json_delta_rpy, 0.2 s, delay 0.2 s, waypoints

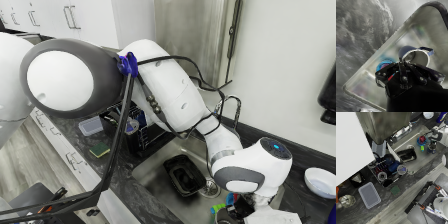R 439 -497 126, 1 3 -100, -57 82 2, 5. Camera 67 -451 742, 72 46 -51, 52 -85 -3

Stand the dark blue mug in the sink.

{"arm": {"position": {"x": -3.4, "y": -3.1, "z": -23.5}, "rotation": {"roll": 0.1, "pitch": 0.3, "yaw": -0.6}, "grip": 0.00}}
